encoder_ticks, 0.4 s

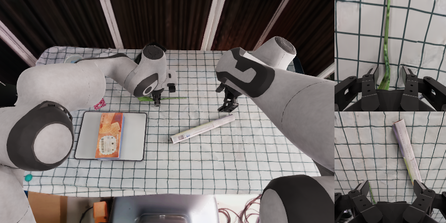R joints 4 17 -7 -119 26 131 22, 575 -220 147, -2 30 -95, -100 -5 0, 80. L joints 9 48 -32 -97 34 135 -3, 630 45 18, -1 1 -100, -99 -17 1, 42. Camera 188 -27 865, 41 2 -91, 6 -100 0
2098,2243,1966,694,2346,3539,2296,80,2156,2595,1689,941,2431,3584,2019,42

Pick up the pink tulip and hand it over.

2098,2243,1967,694,2346,3539,2296,80,2148,2607,1693,955,2440,3588,2007,42
